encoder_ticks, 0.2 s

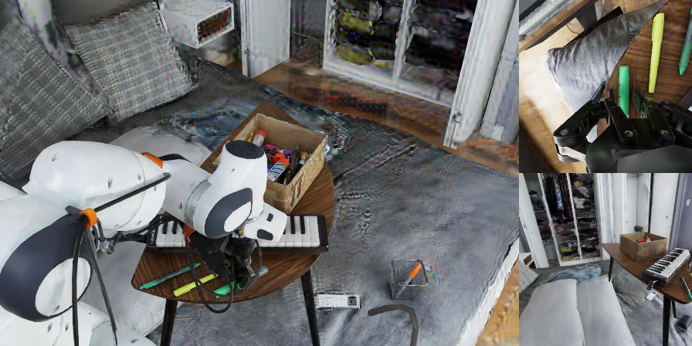R joints -5 -28 -6 -160 0 128 23, 331 -55 21, -7 5 -100, 53 85 0, 36. Camera -334 -449 980, 68 34 -65, 45 -89 0
1989,1724,1981,229,2049,3504,2314,36

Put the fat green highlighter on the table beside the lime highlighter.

1991,1681,1989,266,2050,3423,2323,36
